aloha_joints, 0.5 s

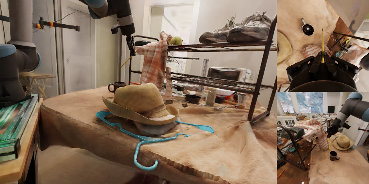R joints -174 -86 109 -131 -68 189, 531 280 269, 25 40 -88, -5 92 40, 7. Camera 602 -591 237, -3 97 -22, 100 4 7
[-3.042, -1.496, 1.902, -2.287, -1.191, 3.304, 0.08]

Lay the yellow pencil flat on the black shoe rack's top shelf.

[-3.123, -1.559, 1.900, -2.238, -1.115, 3.764, 0.00]
